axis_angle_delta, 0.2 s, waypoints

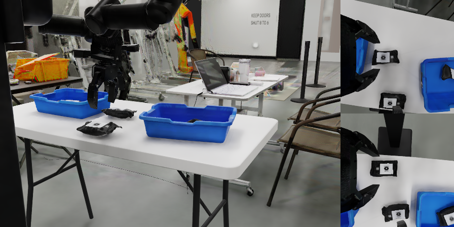R 260 -42 95, 0 14 -99, 100 7 1, 97. L 483 60 100, 2 -14 -99, -99 -17 0, 91. Camera -666 -821 382, 85 46 -25, 48 -88 0

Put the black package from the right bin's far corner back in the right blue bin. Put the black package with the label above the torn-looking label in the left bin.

right position: -0.9 1.2 -0.1; rotation: 0.59 -0.10 -0.80 0.6; gripper: 10.2
left position: 0.0 -1.0 -0.1; rotation: -0.02 -0.72 0.69 0.2; gripper: 9.6
